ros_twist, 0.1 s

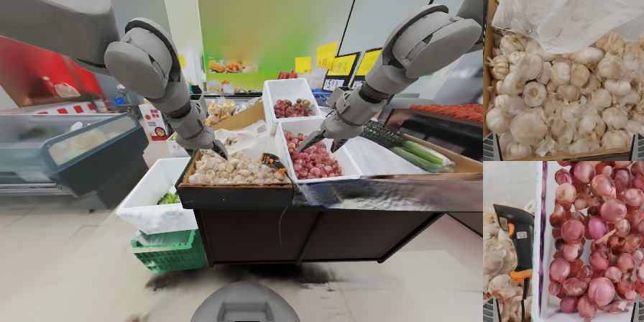R 505 -264 233, 51 2 -86, 3 -100 0, 119. L 484 141 217, 56 -6 -82, -12 -99 0, 119. Base. Camera 46 24 474, 84 0 -54, 0 -100 0

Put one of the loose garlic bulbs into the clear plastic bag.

right_twist: {linear: {x: 0.000, y: 0.000, z: 0.000}, angular: {x: 0.00, y: 0.00, z: 0.00}}
right_gripper: {position: 0.119}
left_twist: {linear: {x: 0.089, y: -0.028, z: 0.001}, angular: {x: -0.05, y: 0.02, z: 0.06}}
left_gripper: {position: 0.119}
cmd_vel: {linear: {x: 0.000, y: 0.000}, angular: {z: 0.00}}
